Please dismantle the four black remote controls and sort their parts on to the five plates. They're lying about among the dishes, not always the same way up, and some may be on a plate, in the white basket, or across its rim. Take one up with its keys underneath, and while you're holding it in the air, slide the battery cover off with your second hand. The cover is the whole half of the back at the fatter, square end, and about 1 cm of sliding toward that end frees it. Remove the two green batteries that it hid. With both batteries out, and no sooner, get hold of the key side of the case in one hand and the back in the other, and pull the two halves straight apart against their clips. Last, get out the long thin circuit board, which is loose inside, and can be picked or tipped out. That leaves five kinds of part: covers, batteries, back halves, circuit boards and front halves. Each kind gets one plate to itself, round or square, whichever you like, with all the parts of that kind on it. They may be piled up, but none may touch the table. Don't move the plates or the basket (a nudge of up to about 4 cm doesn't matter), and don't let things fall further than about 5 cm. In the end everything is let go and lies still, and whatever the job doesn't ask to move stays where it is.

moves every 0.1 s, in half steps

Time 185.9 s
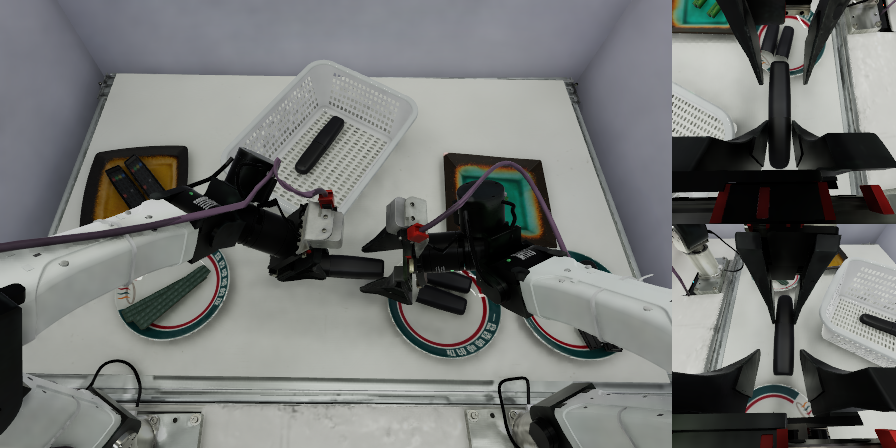C562 R514651308405530506506501600062 L500655311582557493492500400035

R500502513
R500496510
R499496507
R500496503
hold
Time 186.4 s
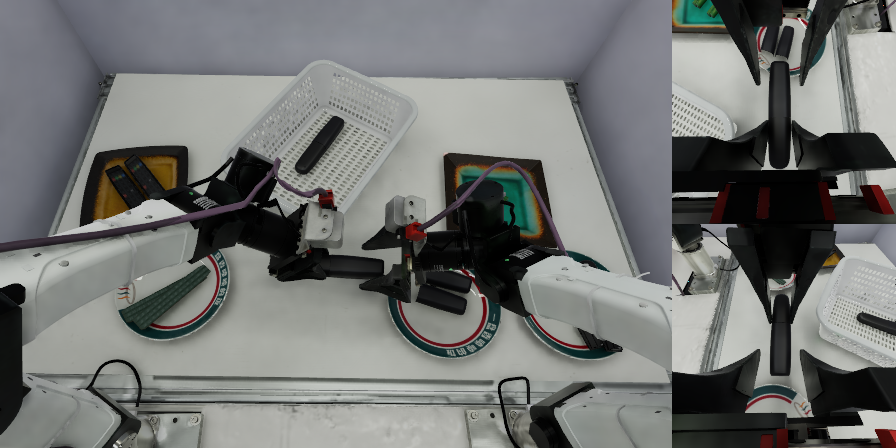C562 R514651309405530507507499600062 L500655311581558493492500400035

hold
hold
R502500501
R502502501498500499500
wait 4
R498504499
R498506499497500498500
R500506500
hold
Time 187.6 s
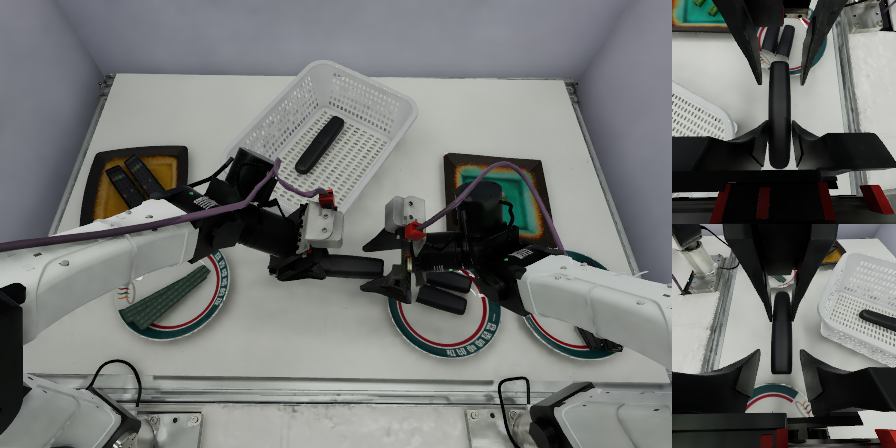C562 R514653309405531507508501600062 L500655311581558493492500400035

hold
R498498503
R498496503
R498496503
hold
hold
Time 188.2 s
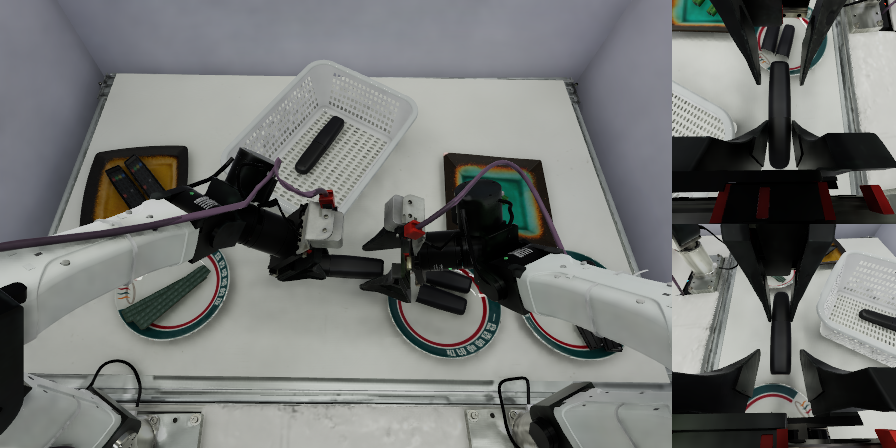C562 R514652309405531507508501600062 L500655311581558493492500400035

hold
hold
R498500499502498501460
R500500500502498501460
R500500500500498500460
R500498497499498502468
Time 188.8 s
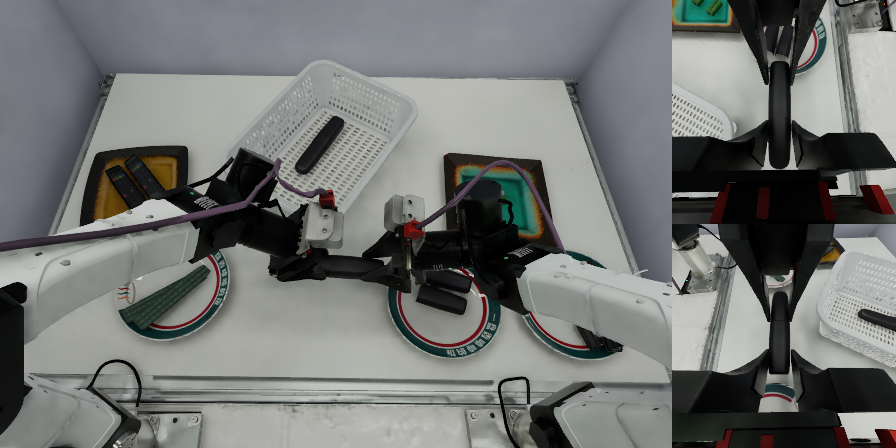C562 R514653310405531508508501600033 L500655311581558493492500400035

R498498496499498502468
R498498496500498503469
R511500496500502497490
R522500497499506494490
R535500494499508492490
R545500492499512489490
